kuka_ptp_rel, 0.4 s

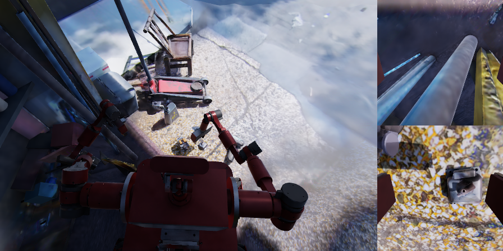R joints 151 -97 -132 -33 41 88 -16, 516 -81 111, -5 13 -99, 69 -71 -13, 73. L joints -118 -67 123 -111 -37 119 0, 470 432 297, 2 1 -100, -68 -73 -2, 92. Camera -119 -31 1445, 49 2 -87, 5 -100 1

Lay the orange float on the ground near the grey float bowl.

R: PTP_REL {A1 -0.14, A2 -10.27, A3 3.39, A4 0.25, A5 -12.26, A6 -2.60, A7 18.42}
R: GRIP(72.8)
L: GRIP(90.9)
